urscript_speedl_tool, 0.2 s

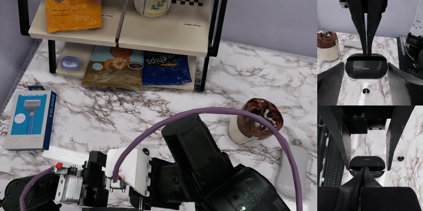R -31 523 47, -76 65 2, 6 3 100, 0. L -42 554 46, 97 -25 -5, -6 -2 -100, 69. Camera 777, 0 92 39, 100 0 0

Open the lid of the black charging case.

speedl(in_tool([0.002, 0.001, -0.034, -0.01, 0.01, 0.00]), a=5) # right
rq_move(255) # right
speedl(in_tool([-0.009, 0.000, -0.001, 0.00, -0.02, -0.01]), a=5) # left
rq_move(185) # left
